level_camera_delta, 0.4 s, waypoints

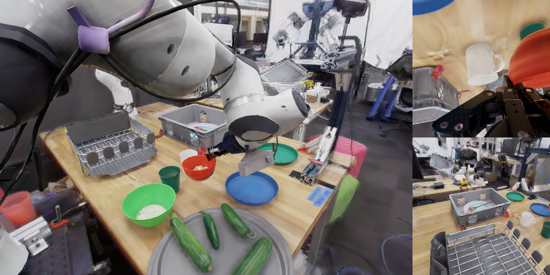R -2 357 605, -57 65 50, -75 -17 -64, 5. Camera 502, -2 43 90, 100 5 0

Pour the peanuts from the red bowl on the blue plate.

R620506480482545480495
